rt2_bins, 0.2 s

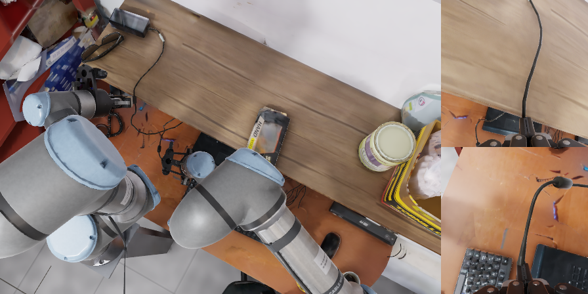R 317 247 273, 2 29 -96, 94 31 11, 3. L 377 420 603, 56 -29 -78, 21 -85 47, 3. Camera 131 -1 1724, 21 11 -97, 47 -88 0

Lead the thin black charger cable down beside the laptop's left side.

0 145 152 94 124 117 145 254 128 128 128 128 128 128 254
